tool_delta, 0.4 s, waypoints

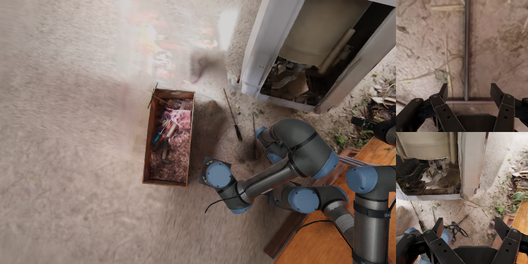R 673 784 177, 14 87 46, 96 -2 -27, 87. L 545 1408 125, -1 100 0, 45 0 -89, 74. Camera 1456, 1 99 17, 100 -1 0

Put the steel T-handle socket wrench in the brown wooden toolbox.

L518498529500500501467
